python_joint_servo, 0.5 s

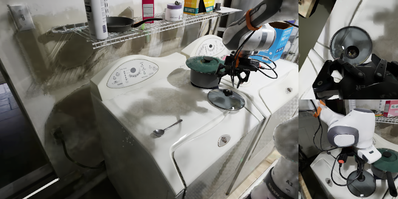R joints -26 -3 -8 -137 3 135 20, 415 -269 90, 4 3 -100, 83 56 5, 87. Camera 10 526 567, 66 -48 -58, -59 -81 1
arm.servo_j([-0.458, -0.051, -0.137, -2.384, 0.057, 2.355, 0.354])
arm.gripper.move(0.087)

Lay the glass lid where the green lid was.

arm.servo_j([-0.460, -0.060, -0.145, -2.384, 0.040, 2.350, 0.317])
arm.gripper.move(0.088)
